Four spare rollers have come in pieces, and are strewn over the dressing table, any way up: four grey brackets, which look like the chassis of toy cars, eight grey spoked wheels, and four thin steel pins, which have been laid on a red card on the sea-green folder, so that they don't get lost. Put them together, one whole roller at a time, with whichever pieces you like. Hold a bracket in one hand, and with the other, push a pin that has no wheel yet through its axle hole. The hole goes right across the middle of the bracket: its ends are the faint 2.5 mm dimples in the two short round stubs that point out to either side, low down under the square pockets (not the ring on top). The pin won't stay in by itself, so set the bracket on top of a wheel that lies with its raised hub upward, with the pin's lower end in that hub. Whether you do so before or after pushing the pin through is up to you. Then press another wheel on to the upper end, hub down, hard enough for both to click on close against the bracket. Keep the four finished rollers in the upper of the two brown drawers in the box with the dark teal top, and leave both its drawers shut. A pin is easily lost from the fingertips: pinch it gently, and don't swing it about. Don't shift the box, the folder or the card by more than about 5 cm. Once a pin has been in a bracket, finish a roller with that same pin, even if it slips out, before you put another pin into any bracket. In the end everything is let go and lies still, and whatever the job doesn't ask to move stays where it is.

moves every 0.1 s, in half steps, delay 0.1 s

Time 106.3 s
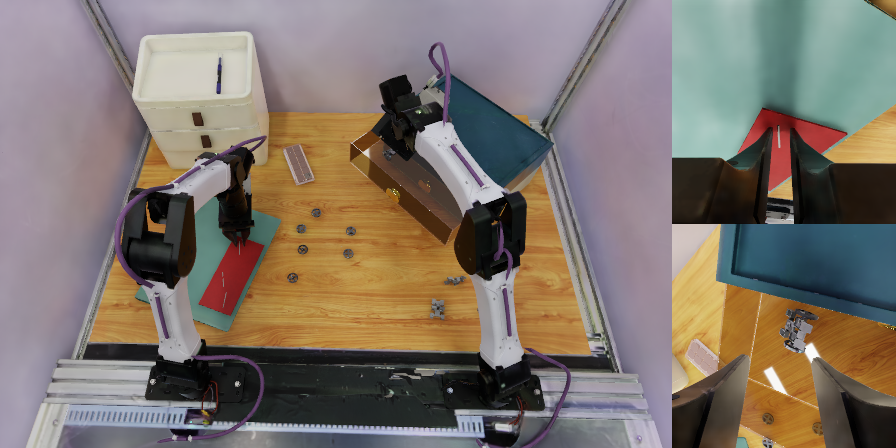C560 R531697424510573567575539446055 L438738375493600503599507509012

R484474472490500495500 L496504501
R486502477487502494500 L496504501
R489516481487504494500 L496504501
R491530486485504493500 L496504501
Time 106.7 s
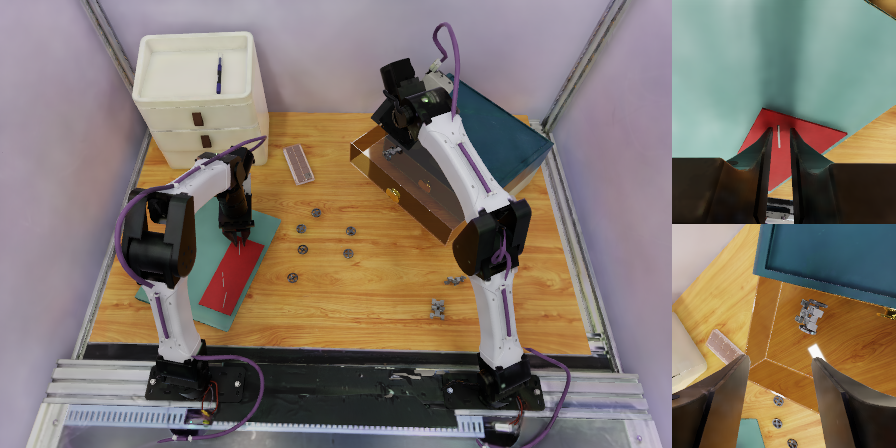C560 R530686421509572569575540448055 L438738375493600503599507509012

R490536489485504493500 L496504501
R487530492487504494500 L496504501
R488528489487504494500 L496504501
R488526489490504495500 L496504501
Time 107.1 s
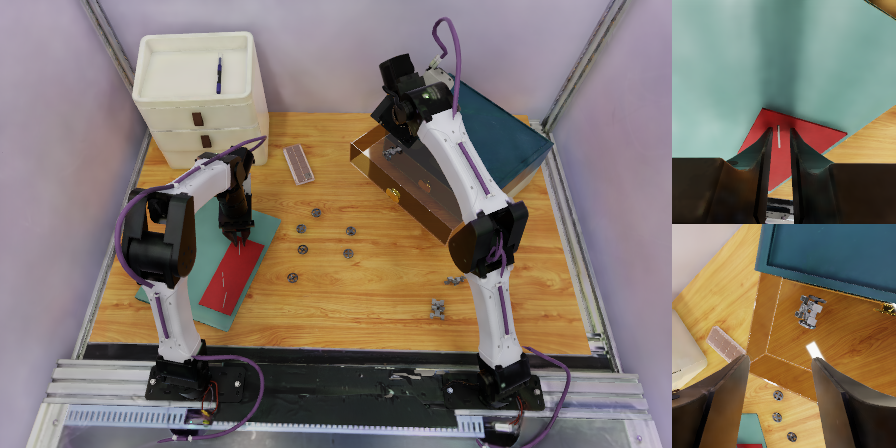C560 R529685420509573567576539448055 L438738375493600503599507509012

R489528491490504495500 L496504501
R491536493489506493500 L496504501
R490536497490506495500 L496504501
R489538499490504495500 L496504501
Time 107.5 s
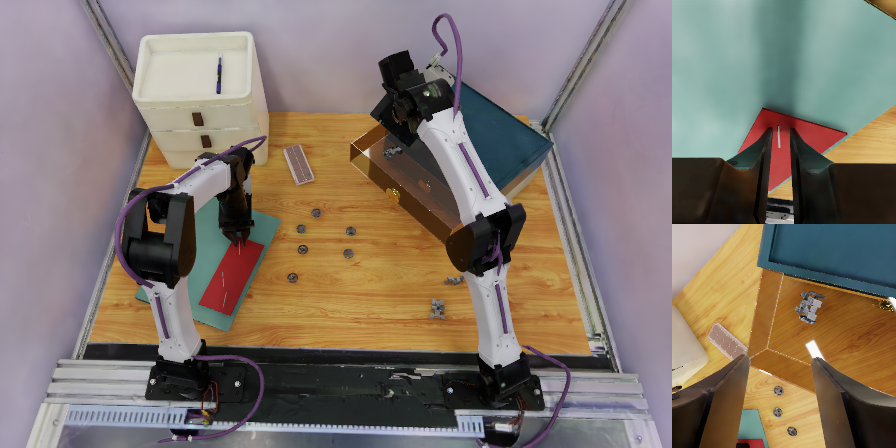C560 R529682419509573567576539448055 L438738375493600503599507509012

R491544499490504495500 L496504501
R491546499490504495500 L496504501
R491546499490504495500 L496504501
R493544498490504495500 L496504501
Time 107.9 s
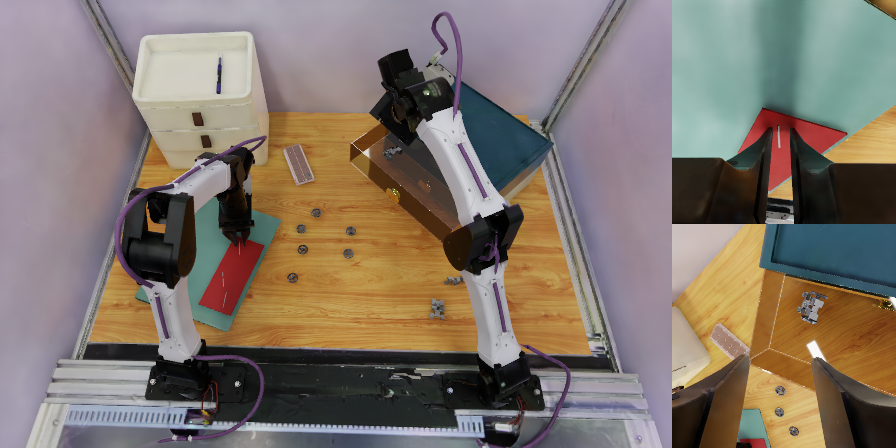C560 R529683419510574567575538447055 L438738375493600503599507509012

R496540499492502494500 L496504501
R500518500 L496504501
R503494501 L496504501
R503486501 L496504501
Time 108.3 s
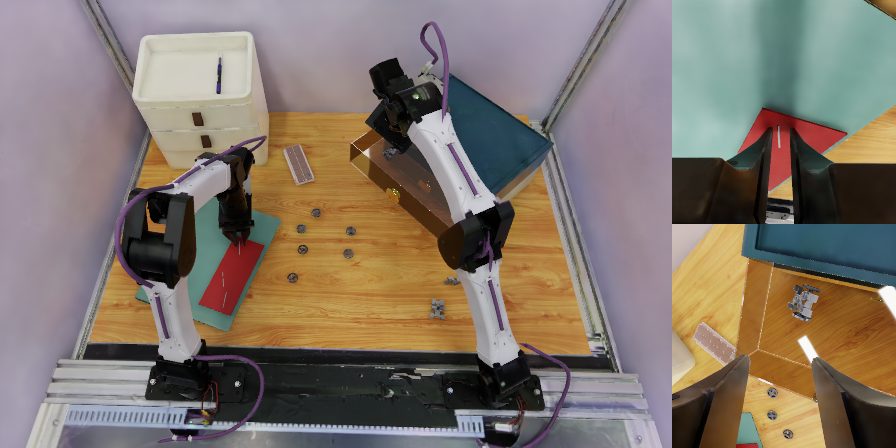C560 R528690419512577563576533444055 L438738375493600503599507509012

R500486500 L496504501
R500486500 L496504501
R500486500 L496504501
R500488500 L496504501
R500488500 L496504501
R500488500 L496504501
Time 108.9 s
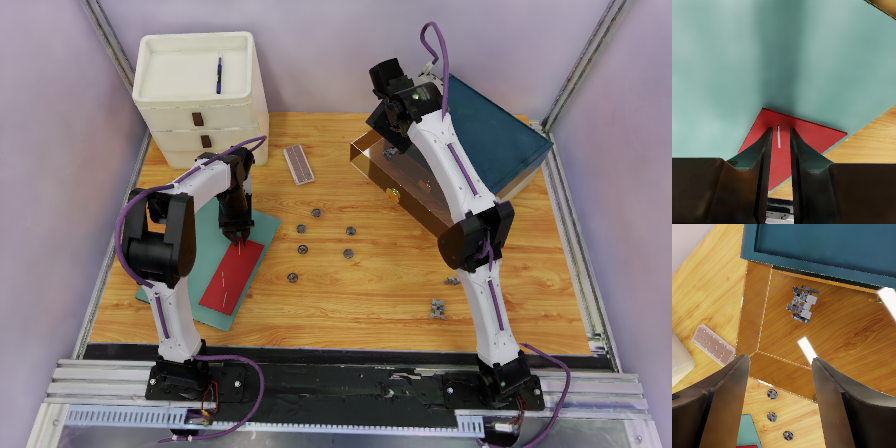C560 R528691419513577562576533444055 L438738375493600503599507509012

R500482500 L496504501
R500480500 L496504501
R500484500 L496504501
R500490500 L496504501
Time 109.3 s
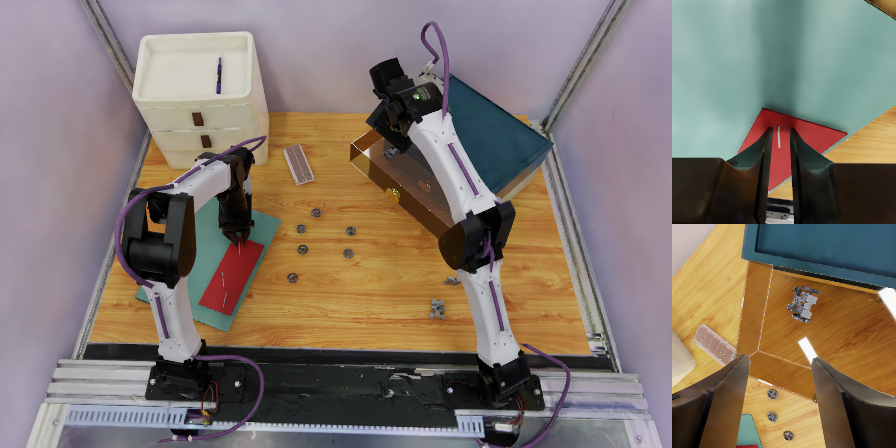C560 R528689419512576563576534444055 L438738375493600503599507509012

L496504501
L496504501
L496504501
R474500481501490504494 L496504501
R451500462502480506494 L496506501
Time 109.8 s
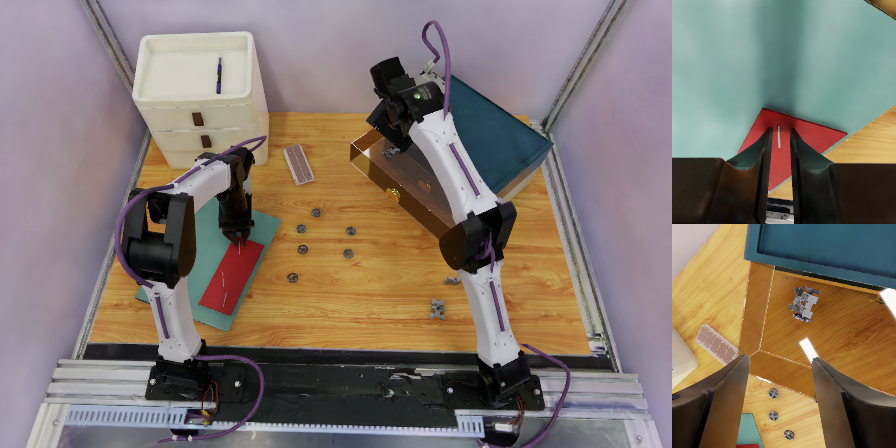C560 R528688419512576564576534445053 L438738375493600503599507509012

R442500454503476508488 L496506501
R424492452506470511488 L496506501500500500495
R421496455508466512488 L496506501500500500495
R420512447503464509488 L496506501501500502494
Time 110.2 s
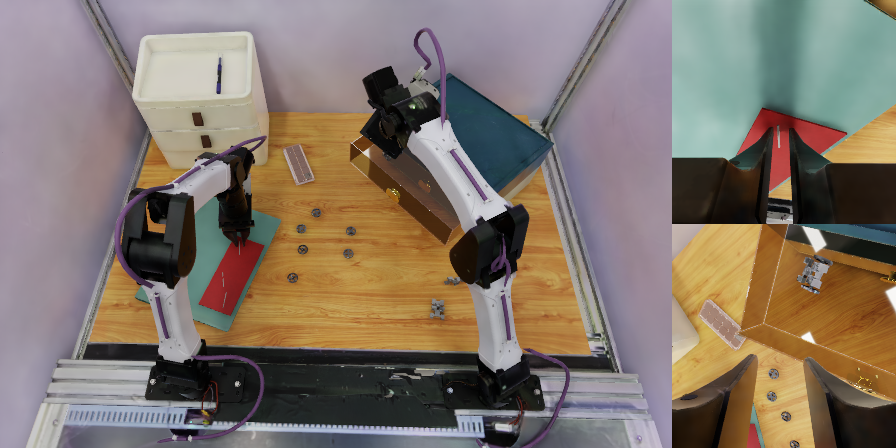C560 R520686410503575566580538454037 L438738375494600503599506509006

R435518459503470508488 L494506500499500503495
R438522456503470508488 L494506500
R446530447503468509488 L494506500
R447540432503464508491 L494506500
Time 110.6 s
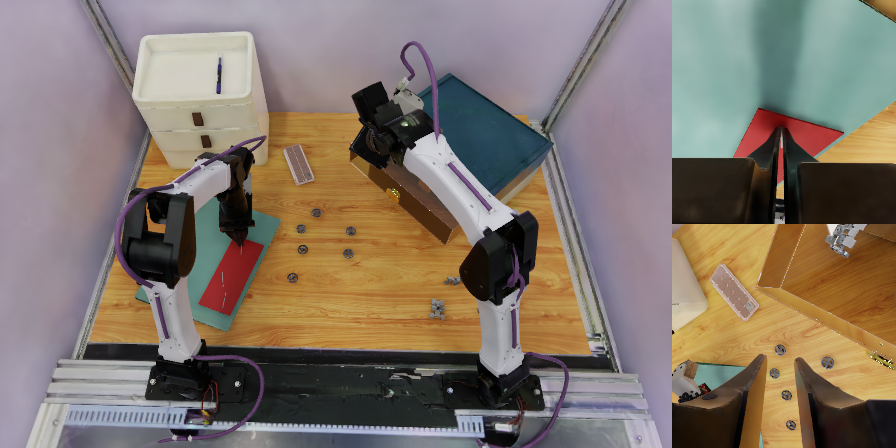C560 R512689402492574566584541465021 L438738375494600503599506509000

R452526447503470508495 L494506500
R457526449506468511500 L494506500499500504504
R465538449506466511500 L494506500
R476560430503464509500 L494506500
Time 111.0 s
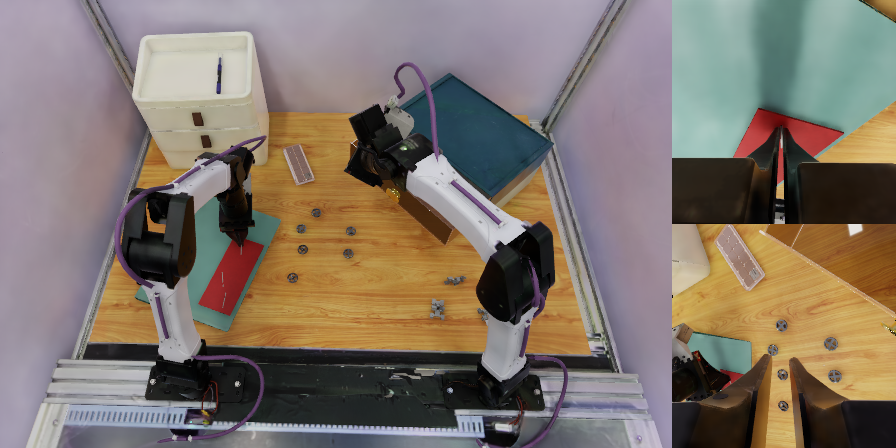C560 R508692392480573566586545477017 L438738375494600503599506509000

R475562426503460509500 L494506500
R471556428506458513500 L494506500
R471554429508458512500 L494506500
R474542450508466510500 L494506500
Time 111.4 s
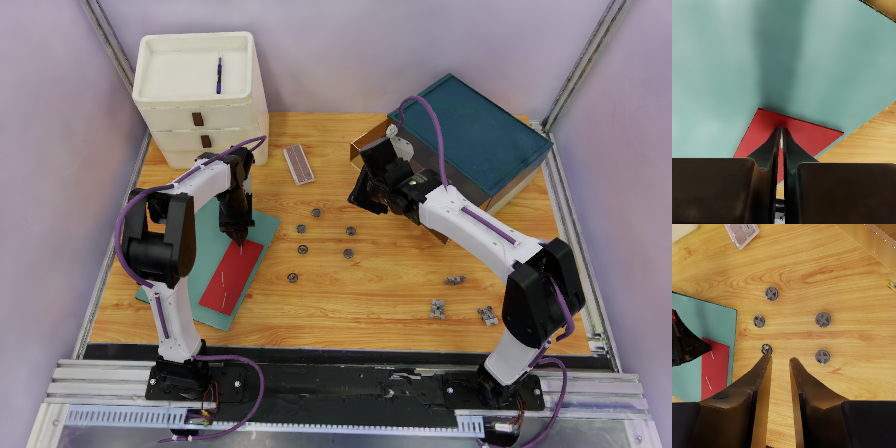C560 R507702379468572562587548490017 L438738375494600503599506509000

R476534460507470508500 L494492500
R476530466505472509500 L496478499
R483538462505474507500 L502450499
R485540457502474506500 L508420497499498503500
